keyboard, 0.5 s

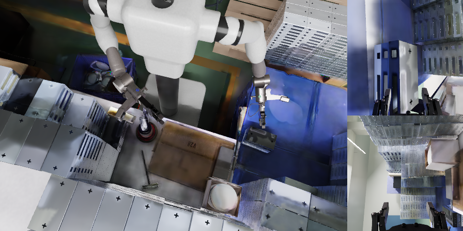R -56 885 288, 70 -1 -71, 0 100 -1, 69. L 521 1178 350, 11 48 -87, -20 -85 -49, 56. Camera 1288, 0 94 33, 100 0 0

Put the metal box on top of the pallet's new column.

L> d2 r38 w4
